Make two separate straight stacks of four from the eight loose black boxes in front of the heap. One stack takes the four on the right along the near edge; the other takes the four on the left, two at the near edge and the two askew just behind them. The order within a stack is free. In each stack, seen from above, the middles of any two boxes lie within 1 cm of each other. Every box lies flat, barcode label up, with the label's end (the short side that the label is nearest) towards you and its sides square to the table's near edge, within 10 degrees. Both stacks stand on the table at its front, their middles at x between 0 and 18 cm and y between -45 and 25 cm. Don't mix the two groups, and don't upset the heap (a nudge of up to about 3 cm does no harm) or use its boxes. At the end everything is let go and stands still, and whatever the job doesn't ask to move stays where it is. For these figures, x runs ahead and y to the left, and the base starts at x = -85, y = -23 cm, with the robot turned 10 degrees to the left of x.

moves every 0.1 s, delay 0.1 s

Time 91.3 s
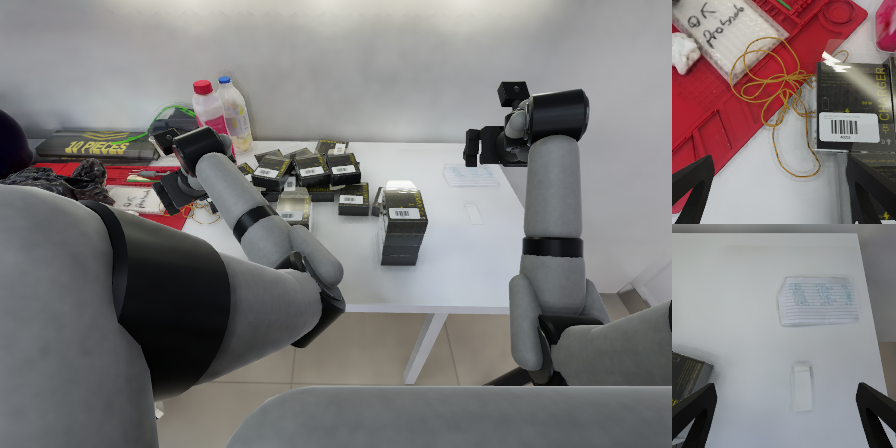C546 R576596393502570571600499498090e565592289 L421619387456576548575501566084e490580300

B511483500
B511483500
B511483500
B511484500
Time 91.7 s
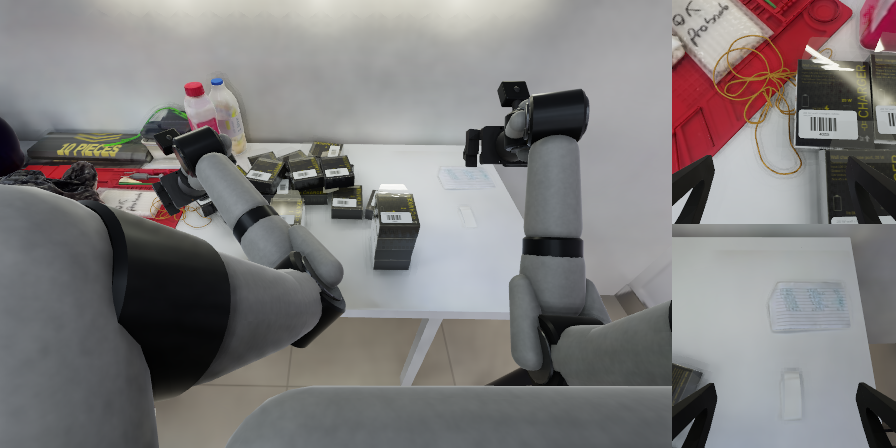C546 R575596390502570571600499498090e564592286 L420619384456576548575501567084e488580297

B511484500
B511484500
B511484500
B510484500
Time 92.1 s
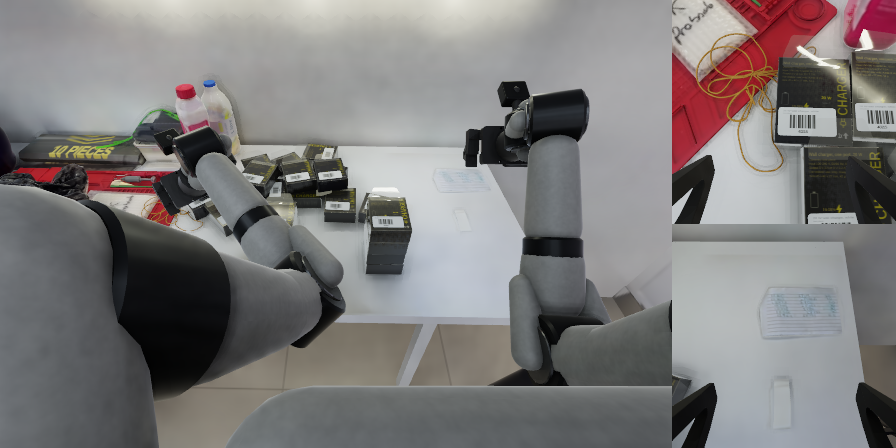C546 R578602396502570571600499498090e567598291 L423625390457576548575501566084e491585302

B510484500
B510484500
B511484500
B511484500
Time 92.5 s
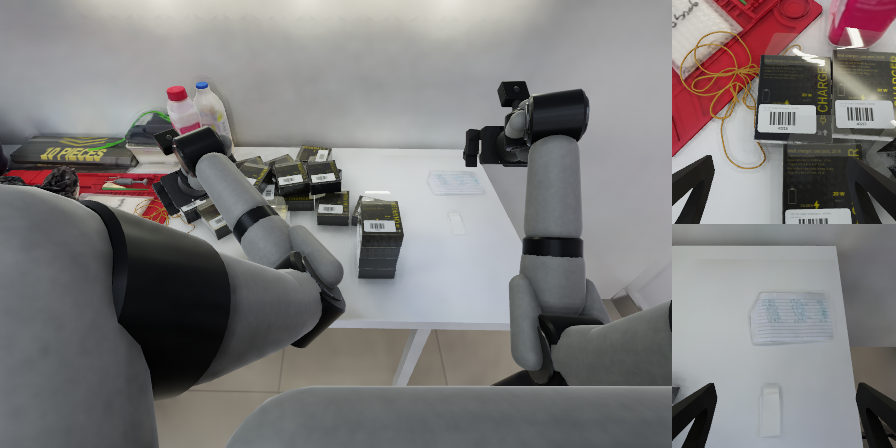C546 R579594391502570571600499499090e568590287 L424616385456576548575501567084e493577297

B511484500
B511484500
B511484500
B508488500
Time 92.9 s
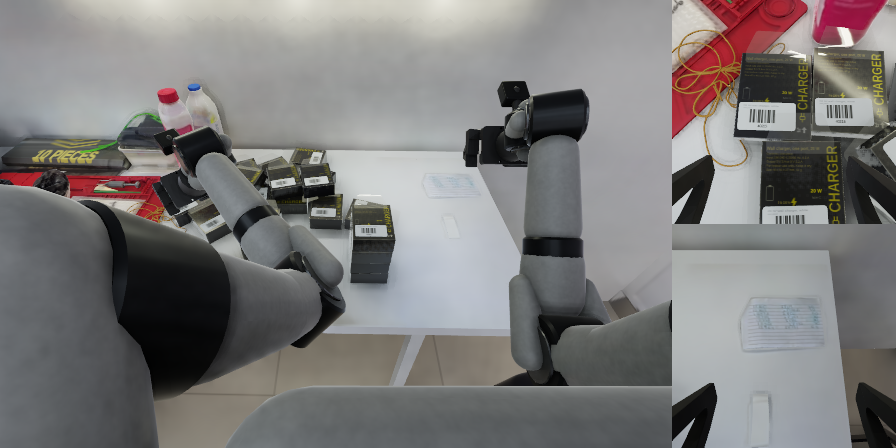C546 R576596392502570571600499498090e565592288 L422619387456576548575501566084e489580299

B505492500
B503496500
hold
hold
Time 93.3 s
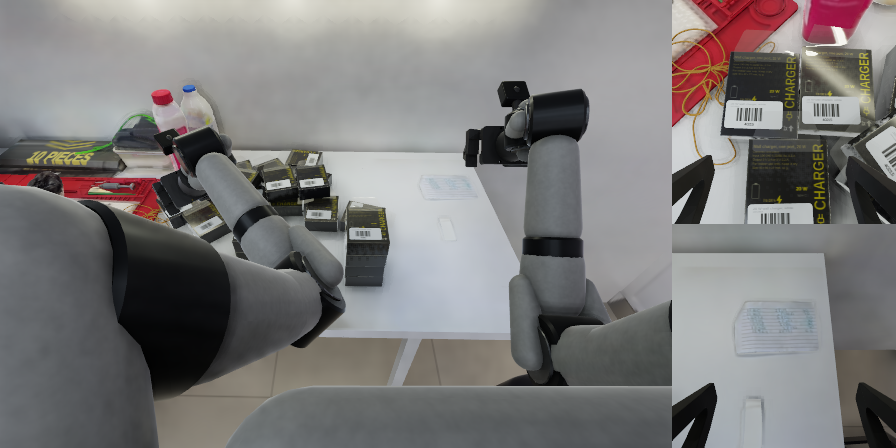C545 R579593396501570571600499500090e568589292 L424616389456576547574501567084e493576302

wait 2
L504509497498500498500
L508518495496500496500
L507526496495500495500
L505524499496500496500
L501515501498500498500
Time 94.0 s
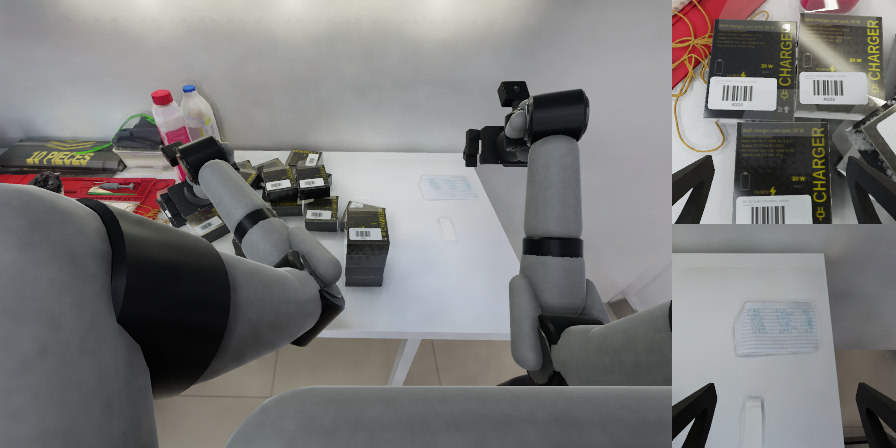C545 R579593396501570571600499500090e568589292 L427624387461581544574500567084e493576302

L497507500
L497505499
L498508499
L499510498
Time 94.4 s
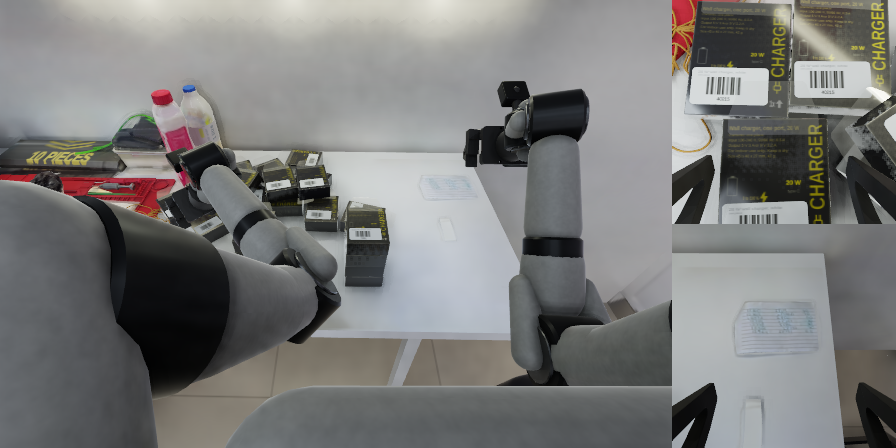C545 R579593396501570571600499500090e568589292 L427627388462581544575499567084e492576302

L498510498e501496502
L497508498e501495502
L500508499
L504506503
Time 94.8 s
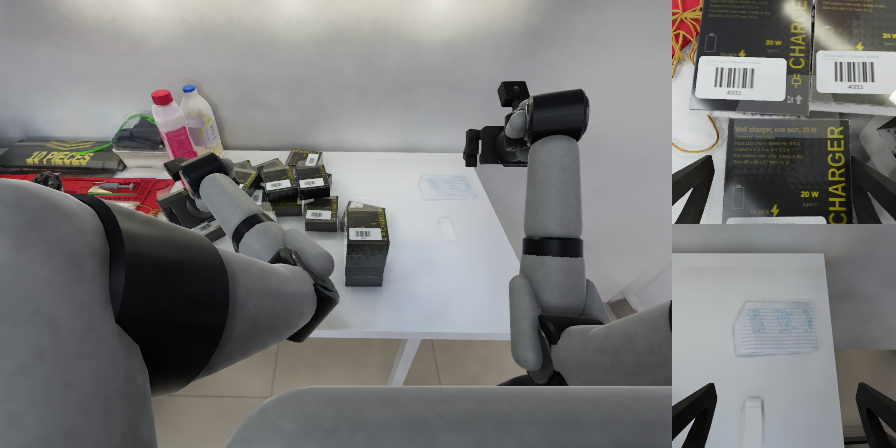C545 R579593396501570571600499500090e568589292 L425631387460582542573501568084e491575302

L503504503
L501503500
hold
hold
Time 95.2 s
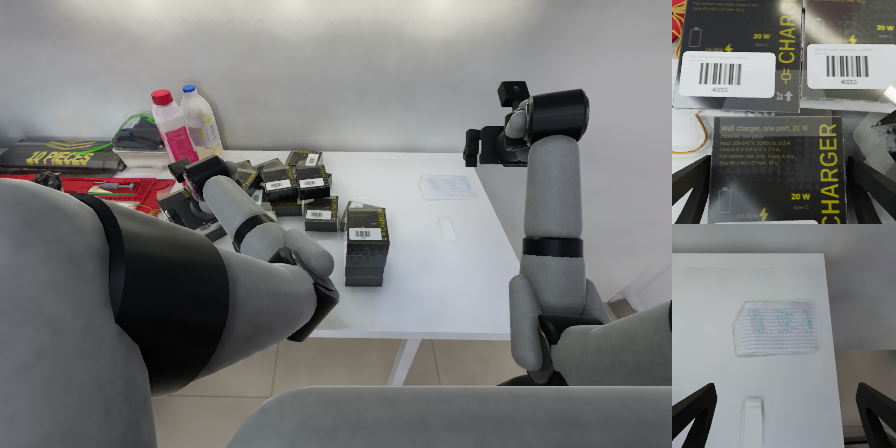C545 R579593396501570571600499500090e568589292 L426633387461582542574501567084e491575302

hold
L500499500500500500474
L500500500500500499474
L500499500500500500486
L501500500500500500486
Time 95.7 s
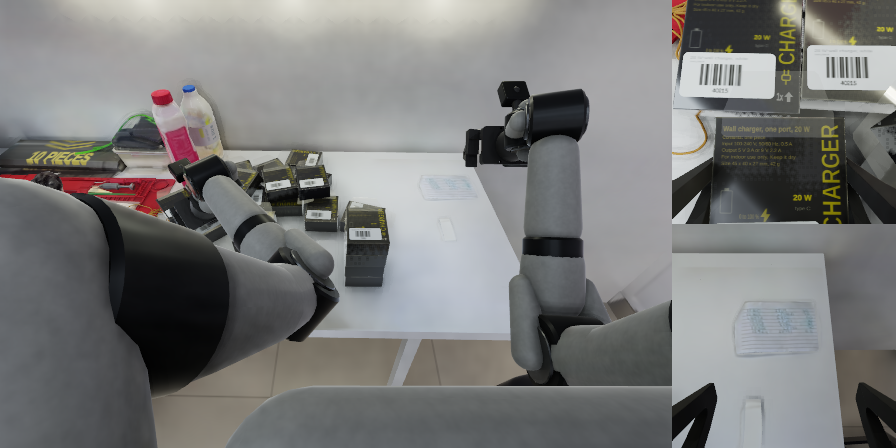C545 R579593396501570571600499500090e568589292 L426633387461582543574500567073e492575302

L501500500500500500486
L501496497
L502493494
L502475495
L502462497
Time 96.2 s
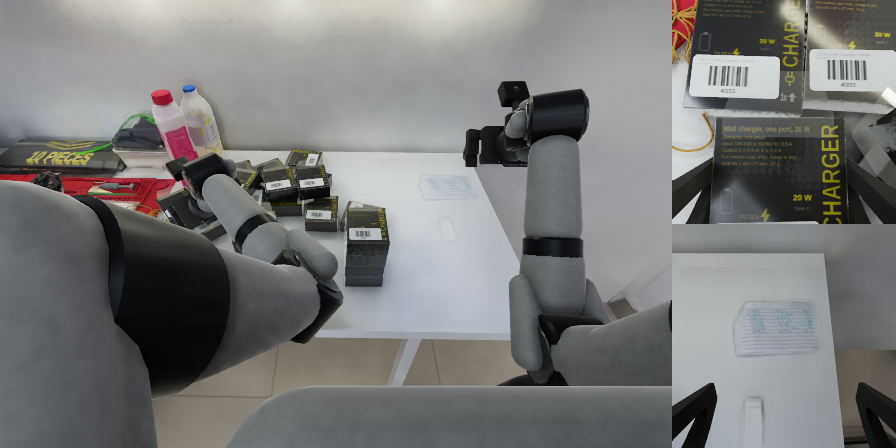C545 R579593396501570571600499500090e568589292 L426630386461582542574500568073e493576302

L504465494501508500490
L507472490502515500490
L507486481500516500490
L502499470496514501490
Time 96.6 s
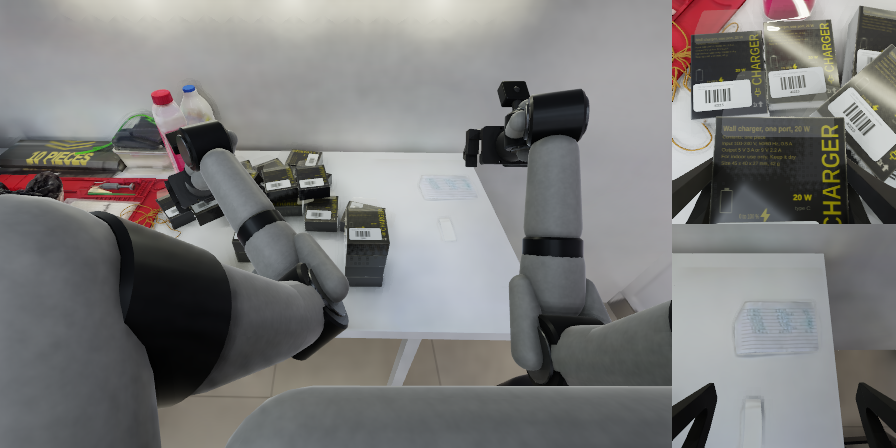C545 R579593396501570571600499499090e568589292 L432615386469580552584497555073e493581298

L505495475497515502490
L509488482499516502490
L511485485500516502490
L514487485500516501490
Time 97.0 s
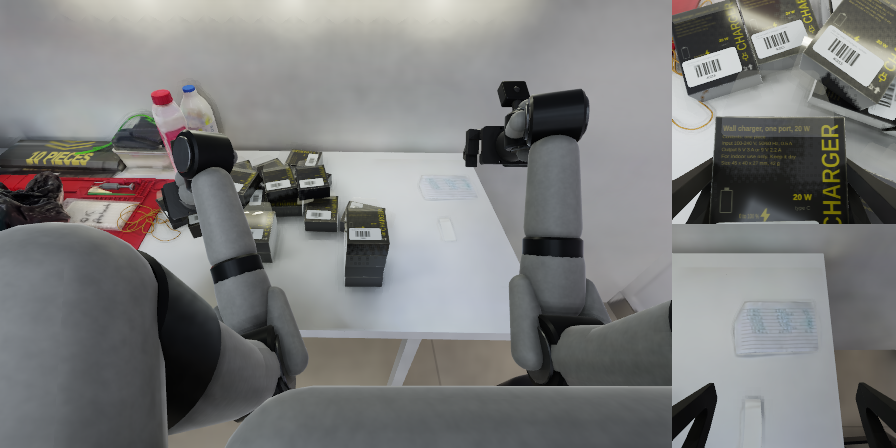C545 R579593396501570571600499500090e568589292 L435613378480582554594499535073e481593287

L522491488500517500490
L521494490500515501490e492510484
L510496492500509501490
L509497495500508500490
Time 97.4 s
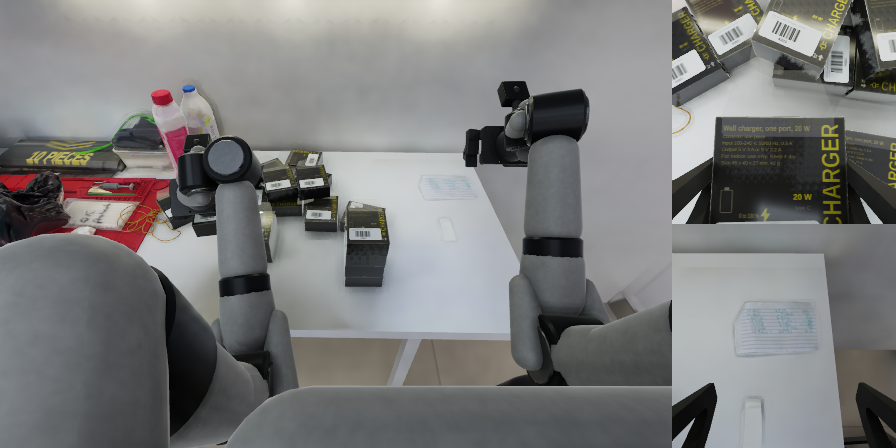C545 R579593396501570571600499500090e568589292 L444610374493582557599499514073e479597282

L511496498501508501490e514503495
L511496498501508501490e522502496
L511498498501506499490
L507498497500504499490
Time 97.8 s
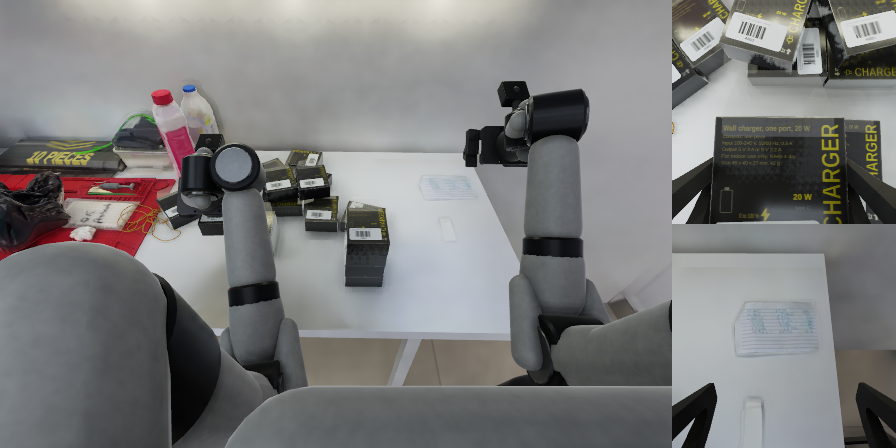C545 R579593396501570571600499500090e568589292 L449610374499581558600500501073e483598280

L503501498e519499499
L499503499e525498499
L500505498
L499503498
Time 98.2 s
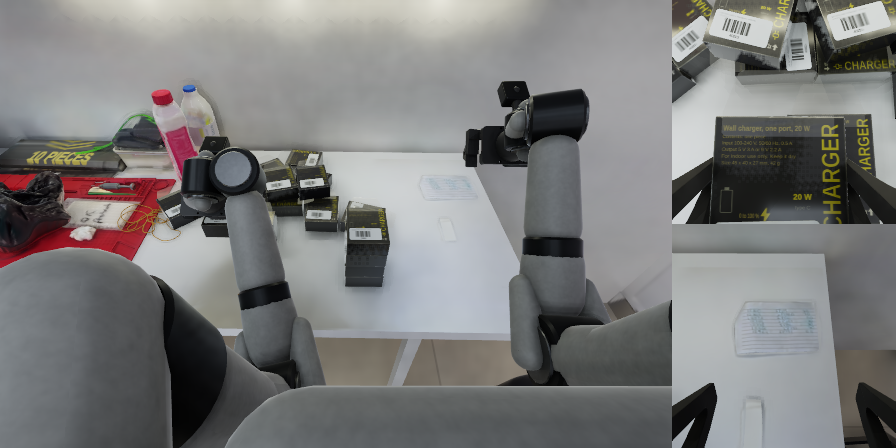C545 R579593396501570571600499500090e568589292 L450611373501582558600500498073e487598280

L498501499e513498499
L498498499e512497501
L499497499
L497497498
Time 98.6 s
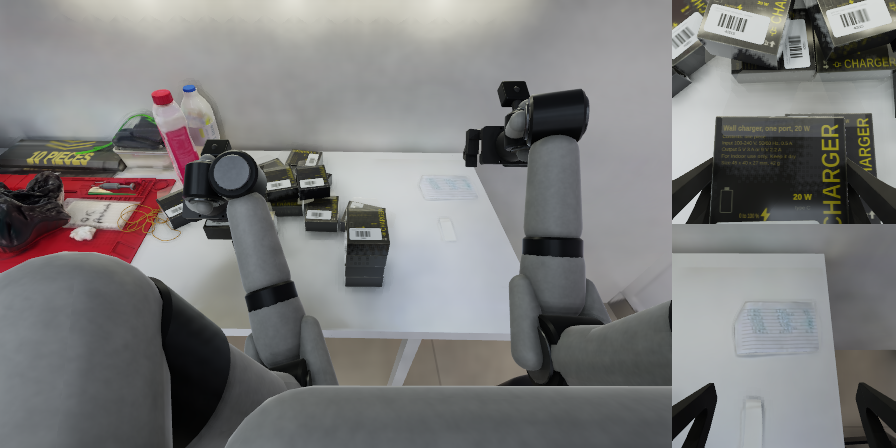C545 R579593396501570571600499500090e568589292 L450612373502582558600499498073e491597280

L497497499
L497498499
L499498499
hold
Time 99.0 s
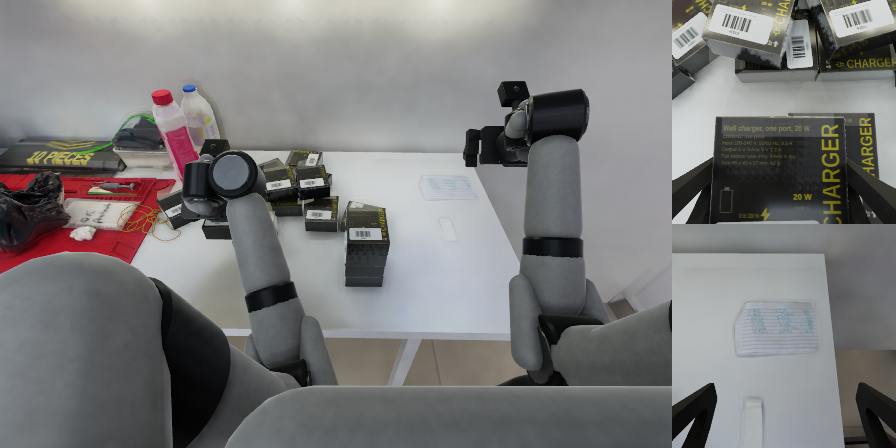C545 R579593396501570571600499500090e568589292 L450612373501582558600500499073e491598280

hold
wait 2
L510501502
L518501504
L517501504
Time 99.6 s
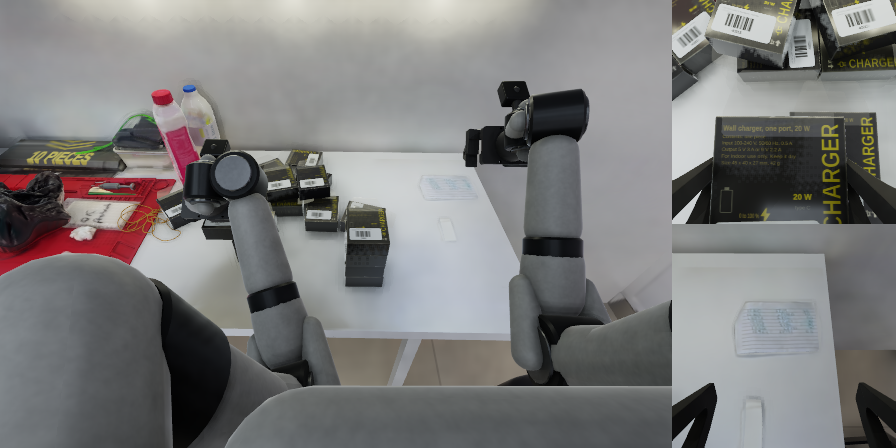C545 R578593396501570571600499500090e568589292 L451612373500581558600500499073e492597280

L512503502e519495501
L511506501e519495499
L515507503
L512505503
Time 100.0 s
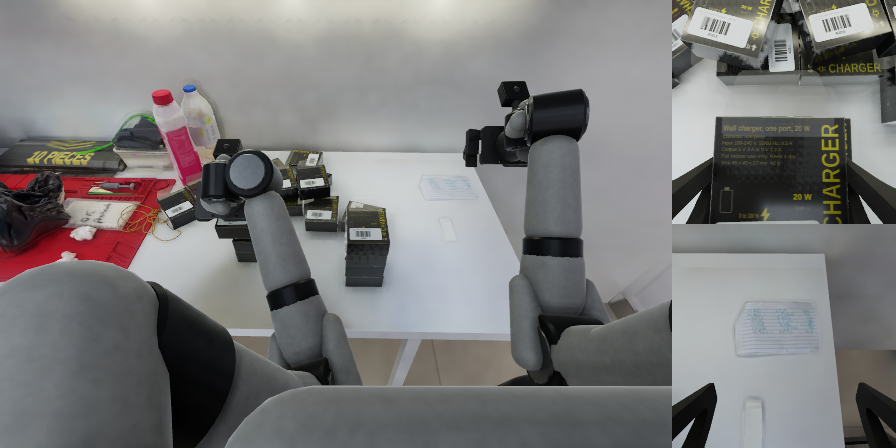C545 R579593396501570571600499500090e568589292 L456612374499581559600501501073e498596280

L510505502
L510506502
L510507502
L510508502
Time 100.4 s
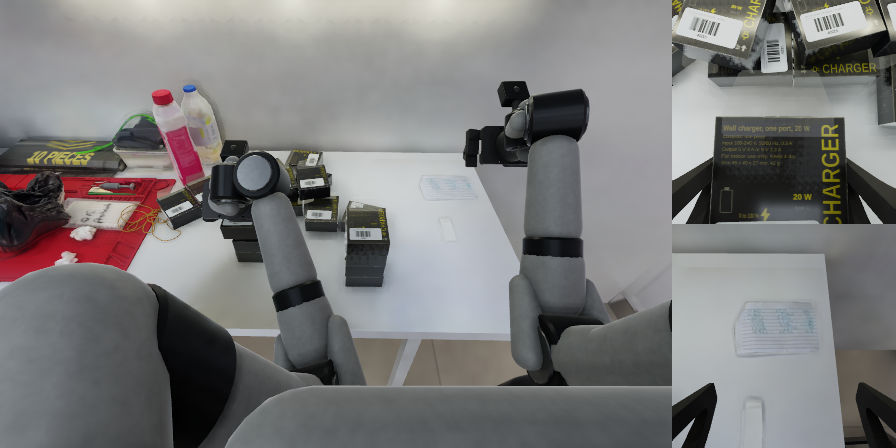C545 R579593396501570571600499500090e568589292 L458614375499581559600501500073e499596280

L508507502
L506505501
L505503501
L505502501
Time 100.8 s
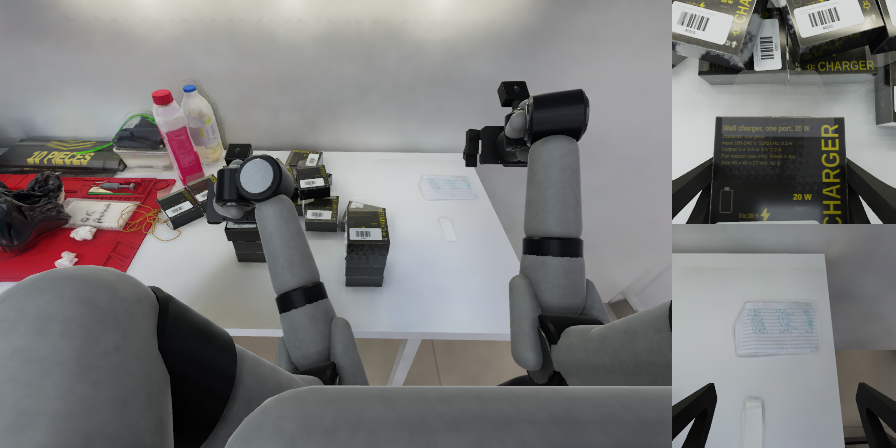C545 R579593396501570571600499500090e568589292 L459615375499581558600501500073e499596279

L505501501
L505501501
L504501501
L503502501
L502501501
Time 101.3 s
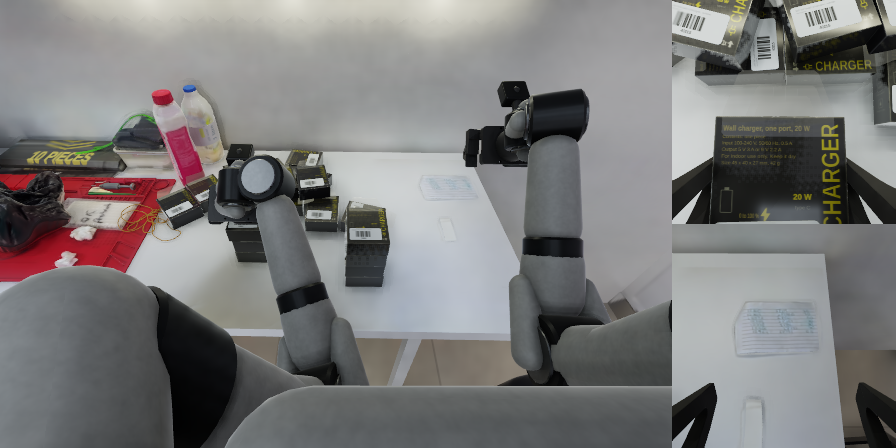C545 R579593396501570571600499500090e568589292 L460616375500581558600500500073e500596279

hold
hold
hold
L500499500500500500518
L500499500500500500518
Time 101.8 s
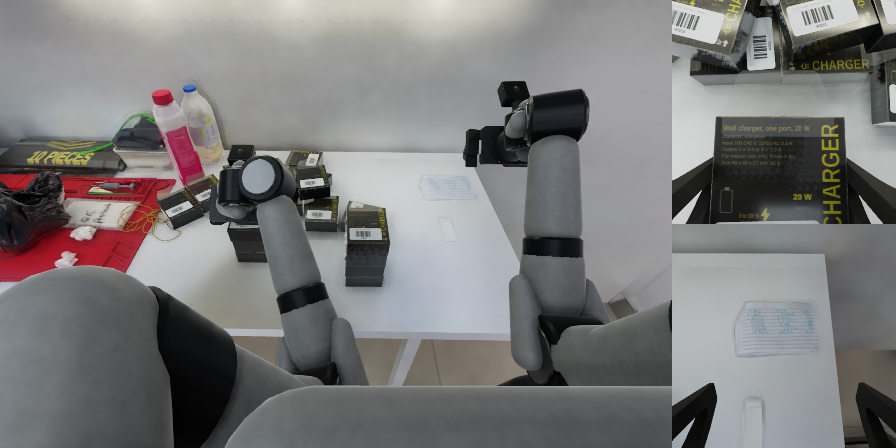C545 R579593396501570571600499500090e568589292 L460616375500581558600500499076e500596279

L500499500500500500514
hold
hold
hold
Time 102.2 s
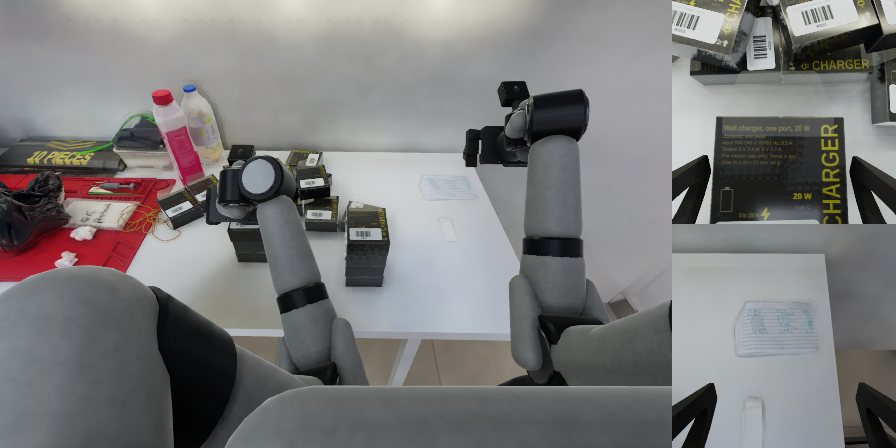C545 R579593396501570571600499500090e568589292 L460616375500581558600500499089e500596279

hold
L500481500508500500500
L500462501516500500500
L483467504512494501500
L469485507503488500500
L473494507499489500500e493491517
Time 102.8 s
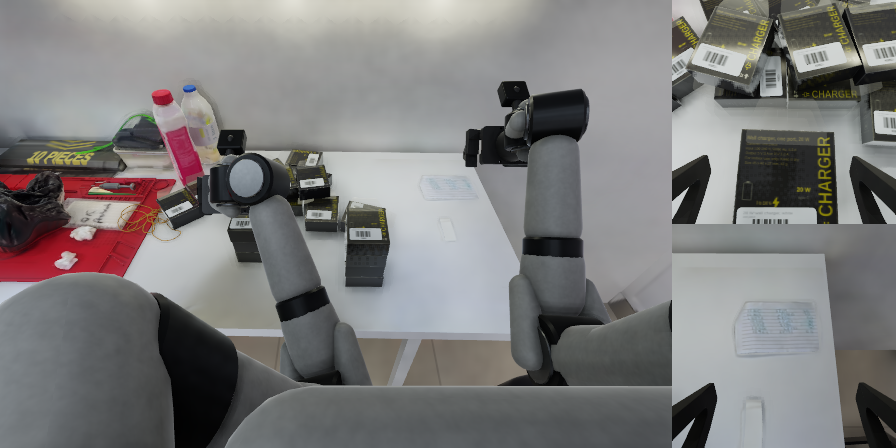C545 R579593396501570571600499500090e568589292 L454608376495574567600500508089e501596279

L476488512501490500500e491490519
L468490512500489501500
L470494508499490501500
L475497511501490500500
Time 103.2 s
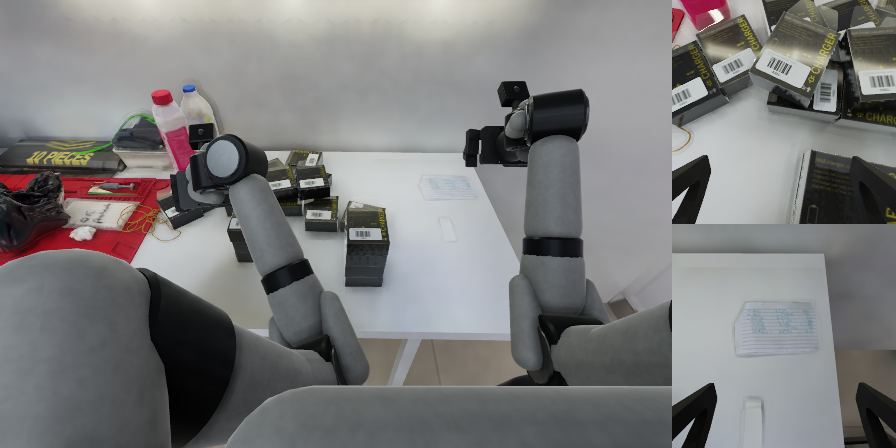C545 R578593396501570571600499500090e568589292 L442606379484575565597500523089e499591287

L472502512501488500500
L474503508500490500500e494488515
L480506511500491500500e493489513
L475513511500488501500
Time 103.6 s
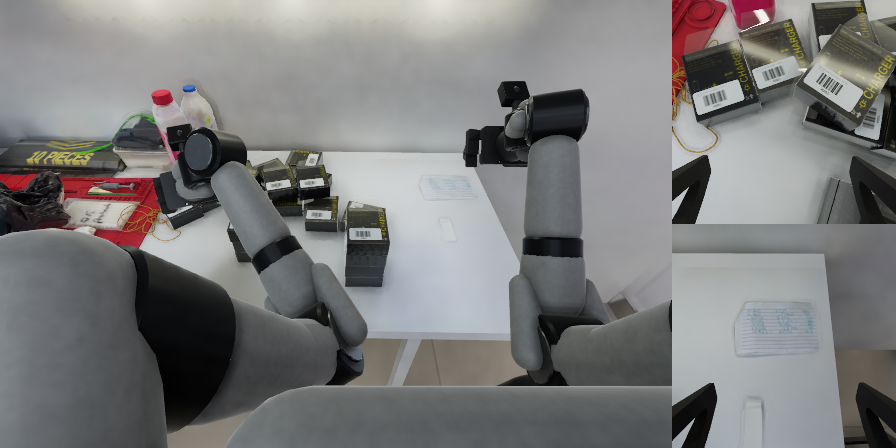C545 R579593396501570571600499500090e568589292 L434608382477575562593498536089e499586292

L477514506499490501500
L484513509500491500500e493489510
L482511511501491501500e489490510
L479511508501491501500
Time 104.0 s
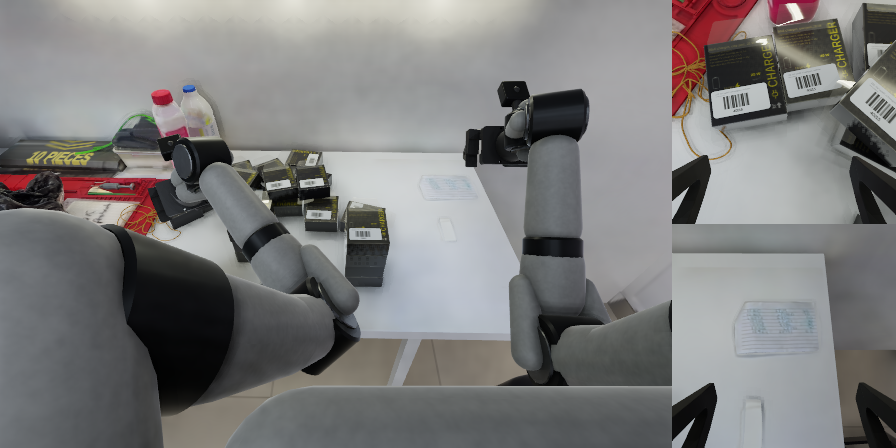C545 R579593396501570571600499499090e568589292 L426617385468576556586499551089e497581298

L483506503500494501500
L489501506501496501500
L488501506501495502500e489497504
L487503504500495501500e488498503
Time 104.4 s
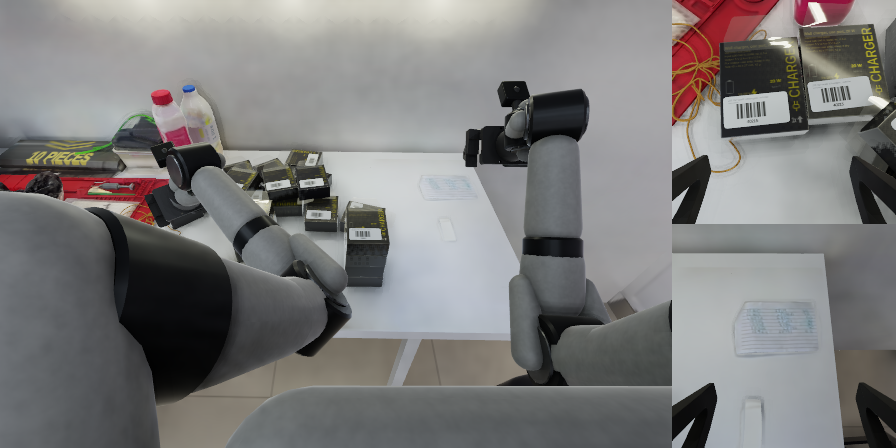C545 R579593396501570571600499500090e568589292 L421621386464576553582499557089e494578300

L487504501500496501500
L489501502501496502500
L491499504501497502500
L492501503501497501500
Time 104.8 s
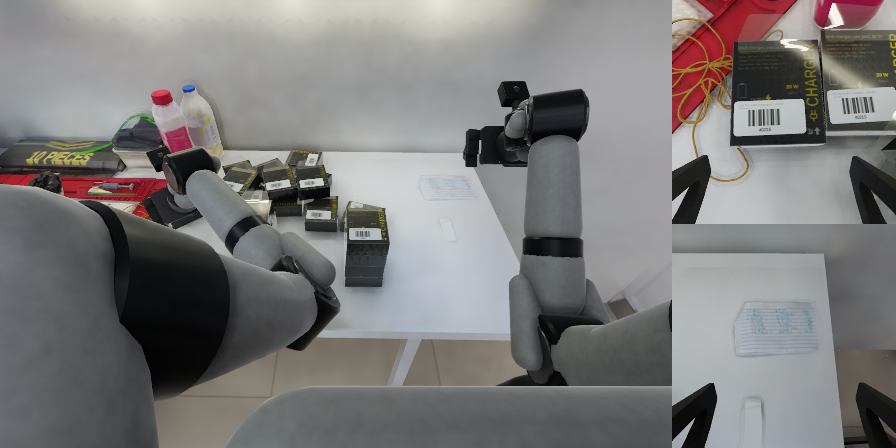C545 R579593396501570571600499500090e568589292 L418624387461577551579499562089e491577301

L490500502500497501500
L490500502500497501500e490500501
L493496503e493501500
L493496500
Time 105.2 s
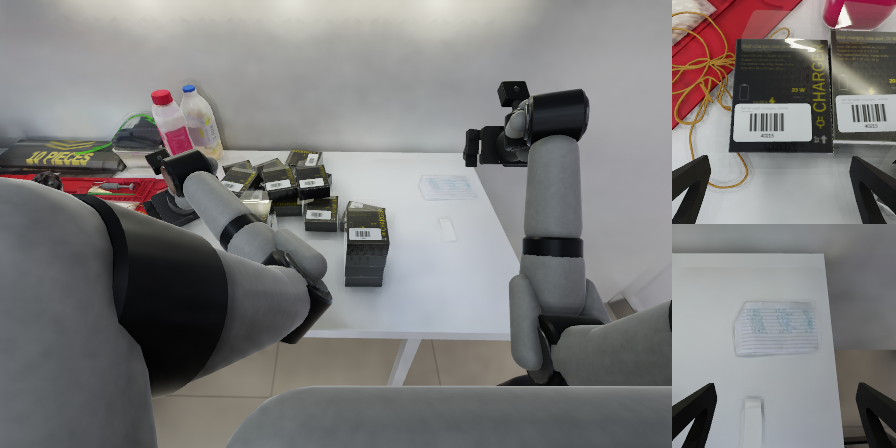C545 R579593396501570571600499500090e568589292 L416626387459577549576499565089e489576302

L497497500
L497497500
L497498500
L497497500
L497498499
L498498500
L498497500
L498497500
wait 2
L500500501
L501501502
L500512501
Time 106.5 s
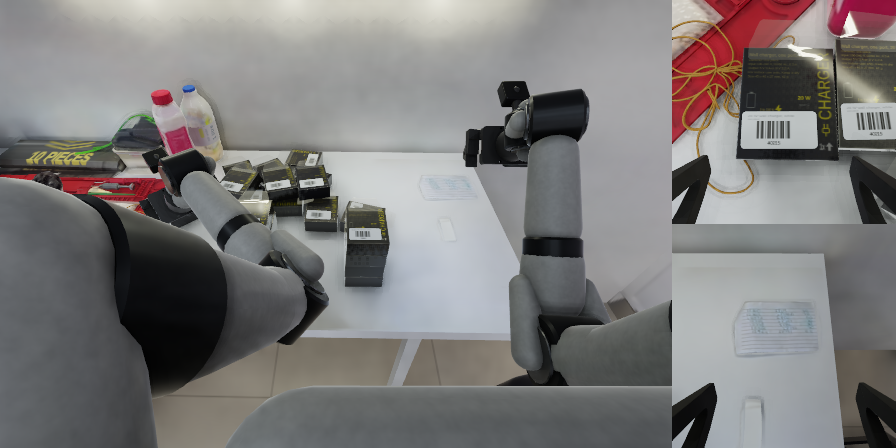C545 R579593396501570571600499500090e568589292 L415625387458576549576500565089e488576302

L501521501
L502517499
L499511497
L500509499
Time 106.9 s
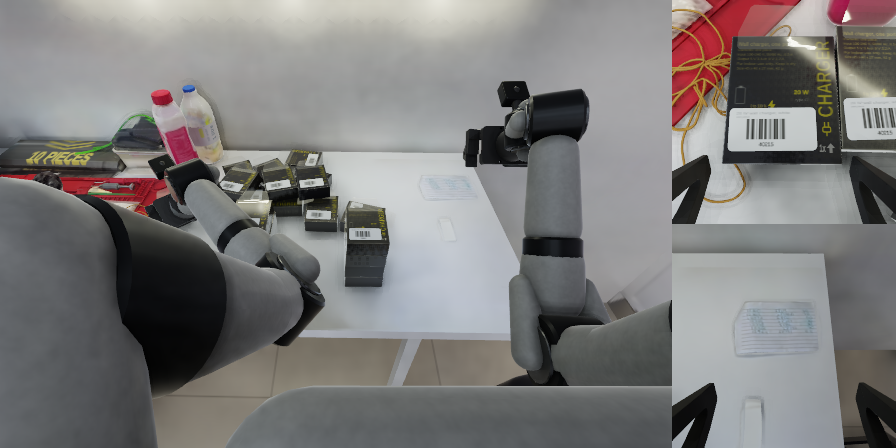C545 R579593396501570571600499500090e568589292 L415630389458576550576500564089e487577302

L498508501
L496503503
L494499500
L493495499
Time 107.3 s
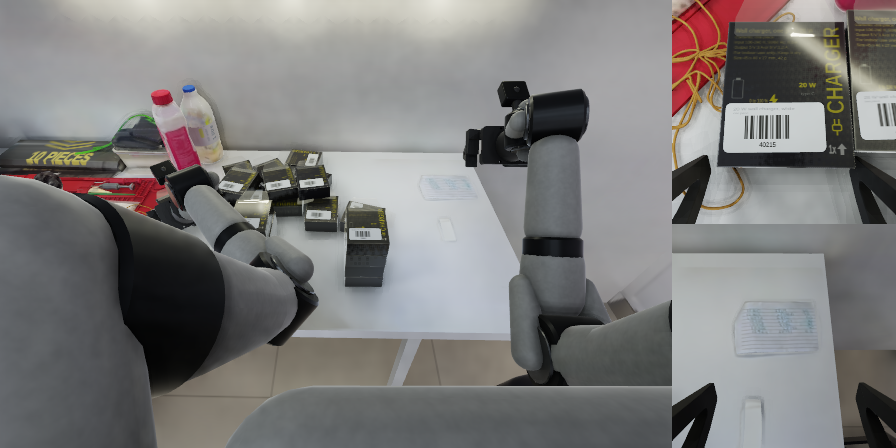C545 R578593396501570571600499500090e568589292 L415633388458577549576501565089e485577302

L494498496
L492499494
L493499494
L494502492
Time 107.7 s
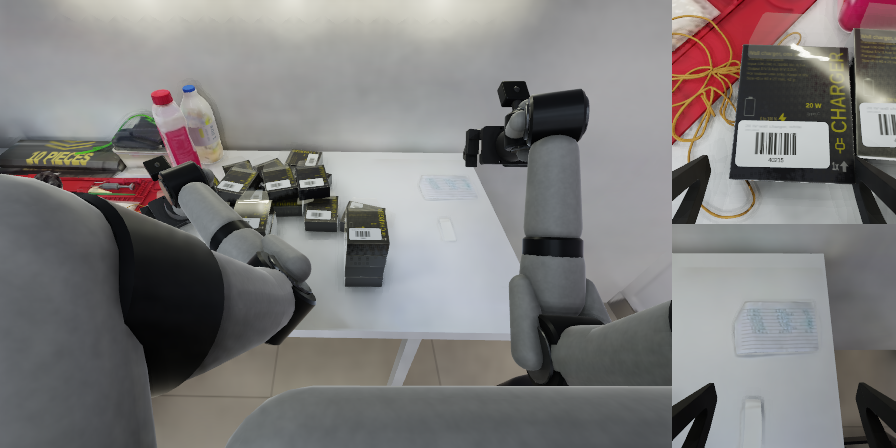C545 R578593396501570571600499500090e568589292 L412631389457575550576500565089e485577302

L493503492
L494503493
L497502495
L498501496
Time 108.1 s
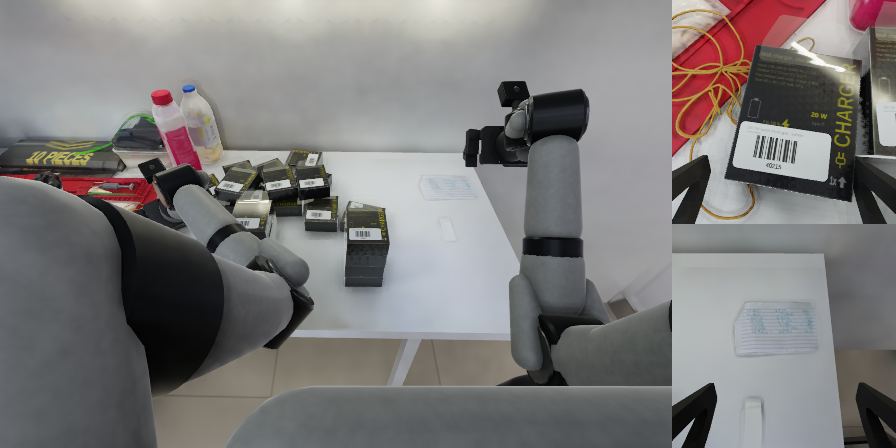C545 R578593396501570571600499500090e568589292 L410631387458575550576500565089e484578301

L499502497
L499502497
L499501497
L499501498
L499501498
L499501498
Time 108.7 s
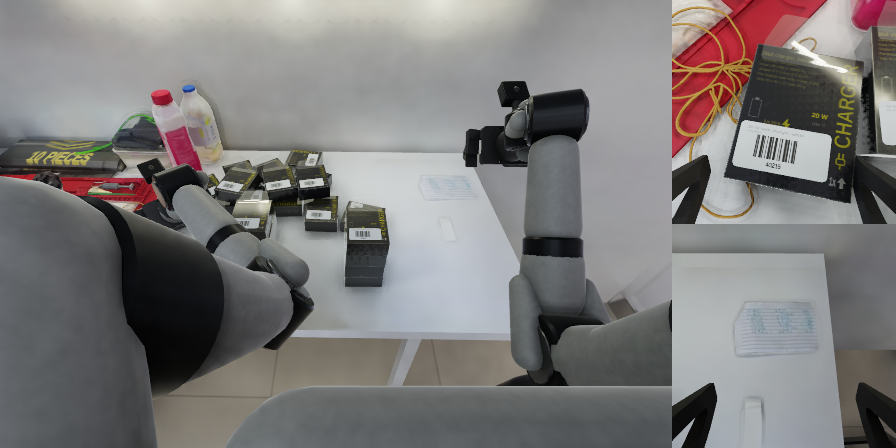C545 R579593396501570571600499500090e568589292 L410631387458575550576500565089e484578301

L499501498
L499501498
hold
hold
hold
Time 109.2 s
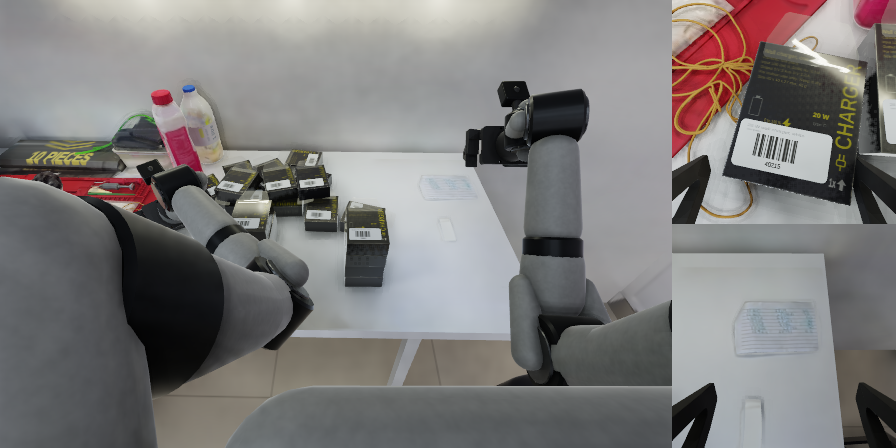C545 R578593396501570571600499500090e568589292 L410631386458576550576500565090e484578301

L502500502
L504499503
L503498505502507502500
L502498508504514503500
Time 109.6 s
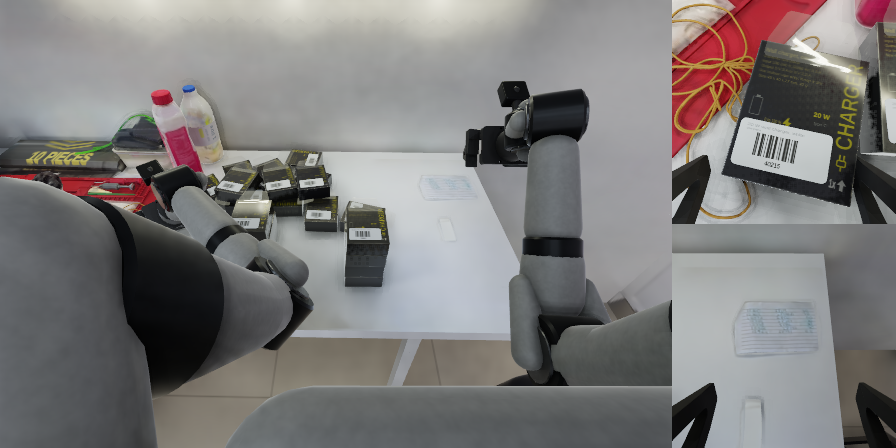C545 R578593396501570571600499500090e568589292 L410632386458576551577500564090e484579301

L498500506504514503500
L494500504503510503500
L495496508504509503500
L499493509504506502500
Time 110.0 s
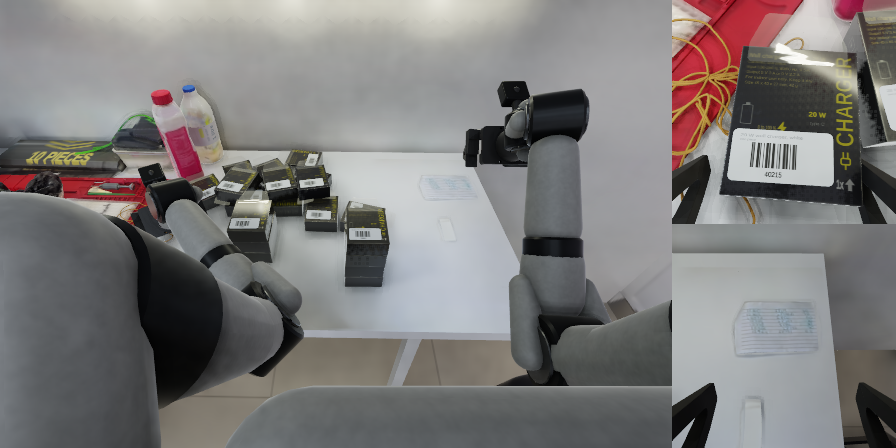C545 R578593396501570571600499500090e568589292 L409633387465572559586500551090e481584297

L501494505502503501500
L503495505
L503495505
L503496505
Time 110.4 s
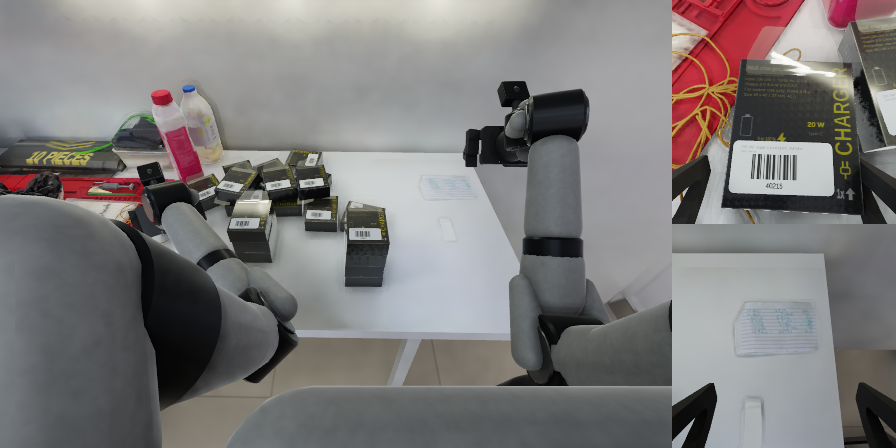C545 R578593396501570571600499500090e568589292 L408633388466571562588500548090e480585296

L503496505
L503496504
L502497503
L501498502
L501498502
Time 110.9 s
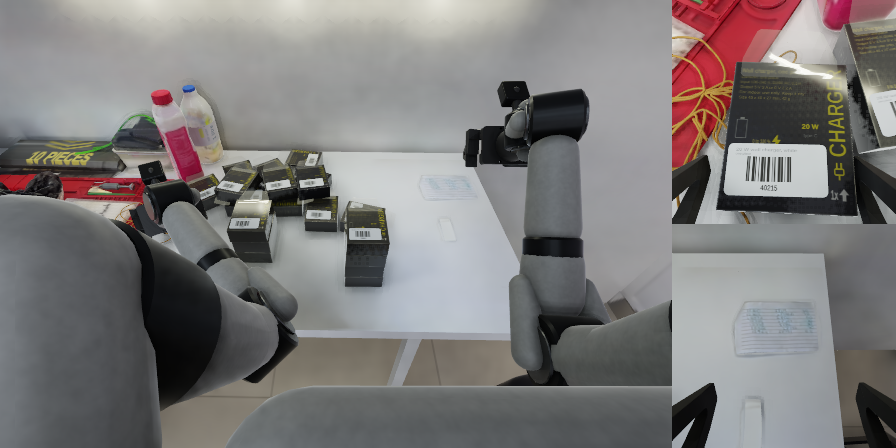C545 R578593396501570571600499500090e568589292 L409632389466571562588500547090e480585296

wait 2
L500500500500500500469
L500499500500500500469
L500499499500499500482
L500500499500499500485
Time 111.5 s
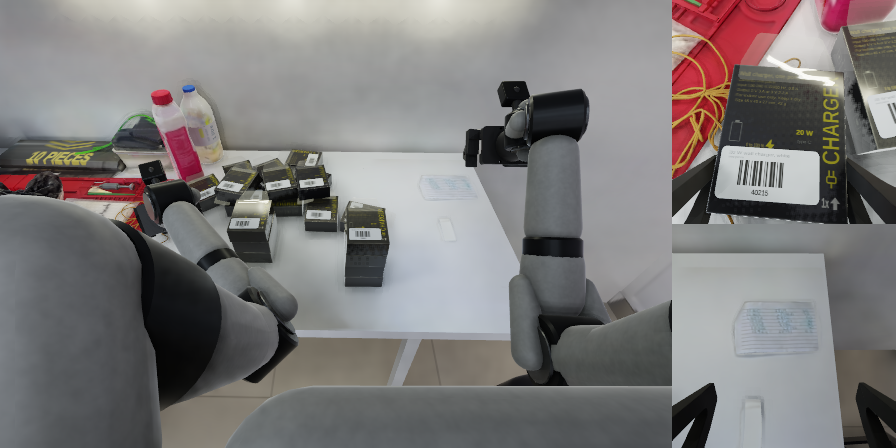C545 R578593396501570571600499500090e568589292 L409632389467571562588500547075e480585296

L499500499500500500485
L499499500500500500485
L500478500
L500457500
L513449494501505501490
L530456488502511500490
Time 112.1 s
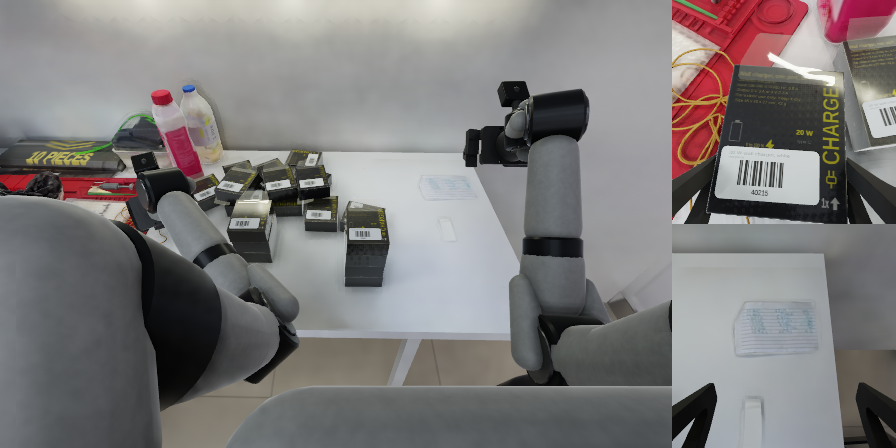C545 R578593396501570571600499500090e568589292 L409622388467571562589501546075e480586294

L537469479500513499490
L534483470497512499490
L527484473498510501490
L525483479500509501490
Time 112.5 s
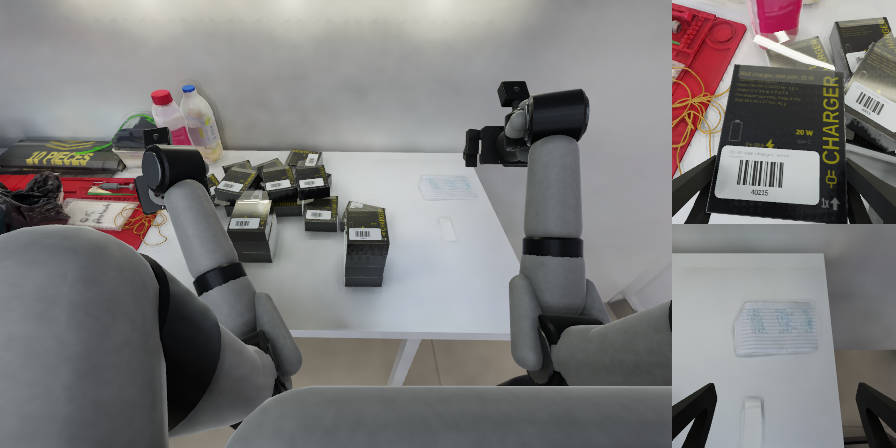C545 R578593396501570571600499500090e568589292 L425609382480570568596499529075e479595285

L524487482499508501490
L525491481499508501490
L527498480499508500490
L524500481500507500490
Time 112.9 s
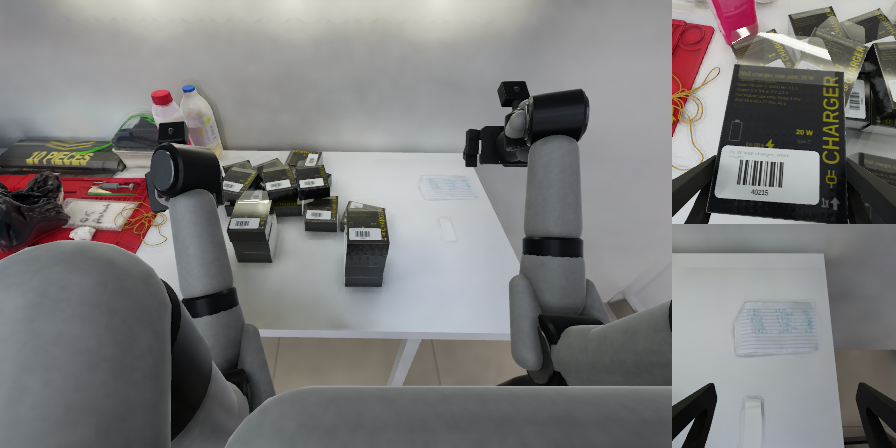C545 R578593396501570571600499500090e568589292 L436603375488570570599500517075e472599277

L517500487500505500490
L514500490499504500490
L515500491499504500490
L513499491500504500490
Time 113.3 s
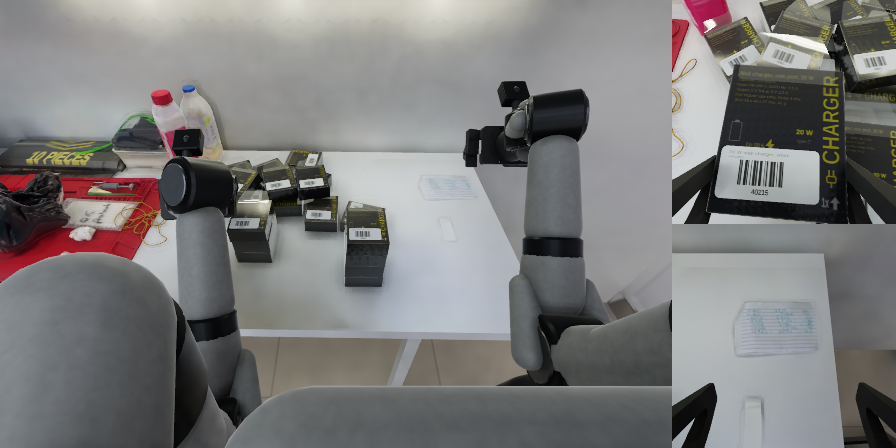C545 R578593396501570571600499500090e568589292 L444603371492570571600501510075e470602271

L510500492500503499490
L508500493
L508500495500502499490
L508500495
